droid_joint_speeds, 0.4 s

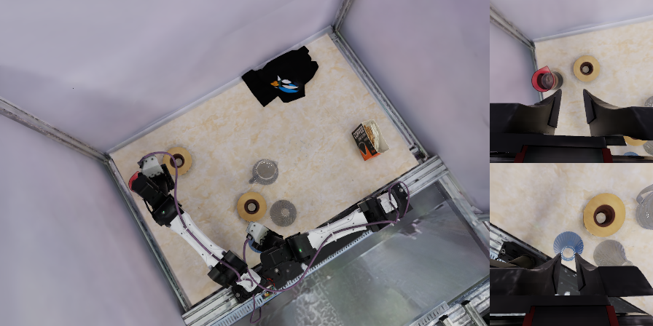R joints 83 126 110 -45 29 44, 130 202 111, 52 36 -78, 52 -85 -5, 31. L joints 16 112 106 -37 18 18, 515 403 210, 75 -12 -66, -18 -98 -3, 45. Camera 188 241 1441, 17 -10 -98, -52 -85 0

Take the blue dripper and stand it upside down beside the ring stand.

[0.00, 0.01, -0.09, 0.09, -0.01, 0.01, 1.00, 0.02, 0.12, 0.10, 0.07, -0.09, 0.19, 0.45]
